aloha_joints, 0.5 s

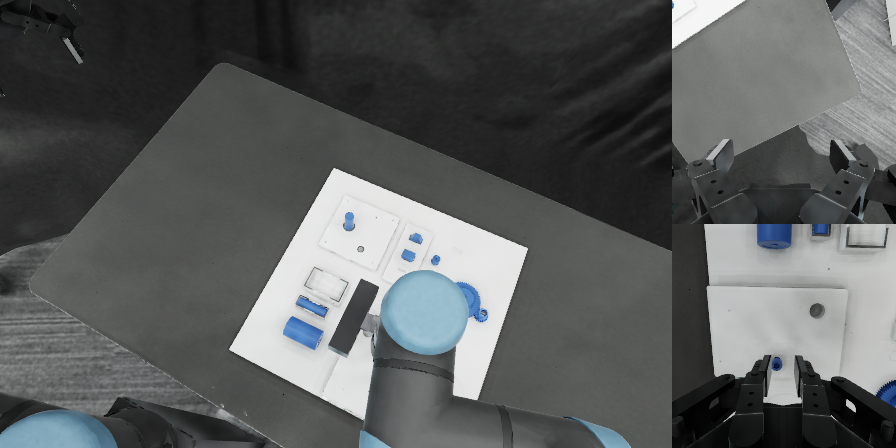R joints -165 -95 141 -135 -90 -75, 289 -33 71, 0 0 -100, 100 0 0, 23. L joints -167 -104 100 -86 -90 133, 351 469 363, -1 0 -100, -87 50 1, 85. Camera 154 -10 766, 39 19 -90, 44 -90 0
[-2.911, -1.807, 1.750, -1.509, -1.570, 2.321, 1.00, -2.882, -1.666, 2.457, -2.364, -1.567, -1.310, 0.26]

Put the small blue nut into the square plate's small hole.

[-2.911, -1.807, 1.750, -1.509, -1.570, 2.321, 0.99, -2.905, -1.689, 2.488, -2.371, -1.567, -1.333, 0.26]
